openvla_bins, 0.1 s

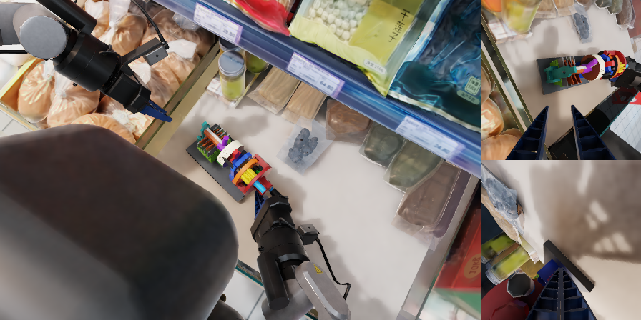R 42 79 874, -18 -57 80, -38 79 48, 0. L -163 -96 795, 60 39 70, 49 51 -71, 30. Camera 886, 0 -33 -94

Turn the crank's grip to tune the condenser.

128 128 128 128 128 128 0 128 128 128 128 128 128 74
